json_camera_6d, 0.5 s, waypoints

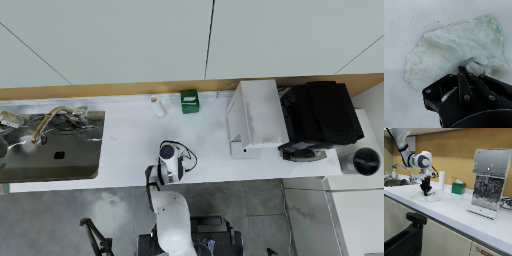R -116 207 1107, 0 29 96, -100 4 -1, 0. Camera 1140, 0 -30 -95
{"arm": {"position": [-0.116, 0.207, 1.107], "rotation": [0.045, 0.956, -0.289, -0.999, 0.043, -0.014], "gripper": 0.000}}

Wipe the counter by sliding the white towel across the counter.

{"arm": {"position": [-0.208, 0.224, 1.110], "rotation": [0.050, 0.950, -0.308, -0.999, 0.047, -0.014], "gripper": 0.000}}
